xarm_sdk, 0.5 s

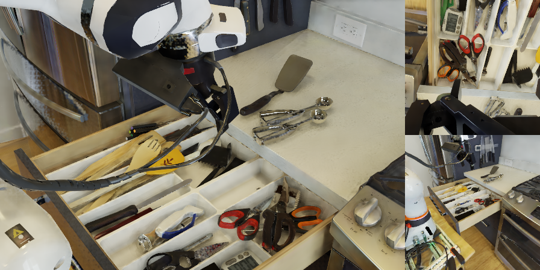R 379 0 223, 27 5 -96, -1 100 5, 88. Camera -112 -465 670, 59 56 -58, 69 -73 0
arm.set_servo_cartesian([379.5, -0.2, 222.6, 177.2, 15.7, 179.9])
arm.set_gripper_position(846)

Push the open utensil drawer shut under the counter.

arm.set_servo_cartesian([377.7, 35.1, 208.9, 177.5, 16.0, 179.3])
arm.set_gripper_position(332)
